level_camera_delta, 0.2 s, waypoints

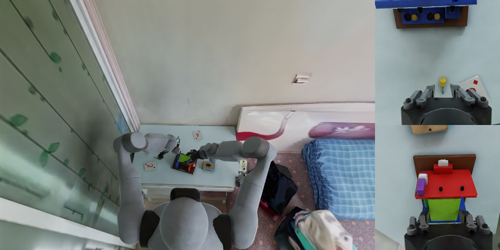R -40 1308 603, -62 77 18, -29 0 -96, 59. L -231 1356 640, -33 94 10, -30 -1 -96, 32. Camera 1396, -1 83 56, 100 2 0

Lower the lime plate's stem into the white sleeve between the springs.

R500500500500500500486 L500500500500500500501
